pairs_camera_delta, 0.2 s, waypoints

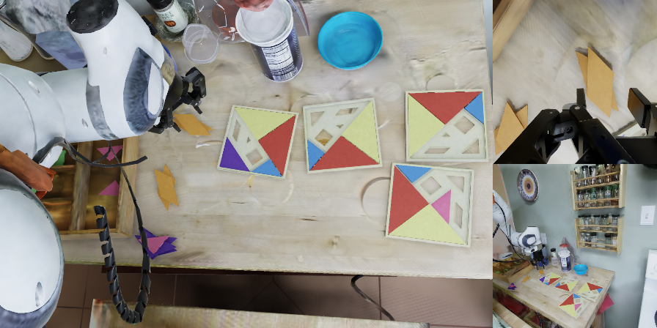R -112 -87 929, 23 29 93, 76 -65 2, 47. Camera 856, -23 -29 -93

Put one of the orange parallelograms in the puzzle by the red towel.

position x=-2 y=-3 z=+0 rotation rx=-0.1 ry=+0.0 rz=-0.2 grip=+1
